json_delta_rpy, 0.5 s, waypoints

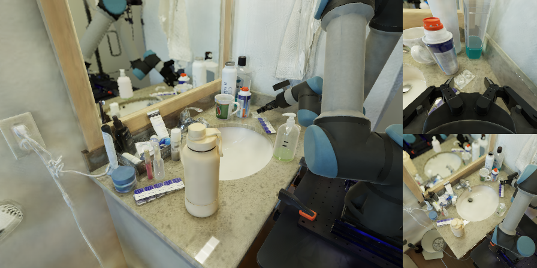R 495 -404 43, 76 -18 -63, -21 -98 2, 79. Camera 121 582 499, 53 -67 -51, -79 -62 0

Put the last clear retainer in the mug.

{"arm": {"position": {"x": -83.3, "y": 19.1, "z": 16.0}, "rotation": {"roll": -24.9, "pitch": 23.9, "yaw": 15.5}, "grip": 0.67}}
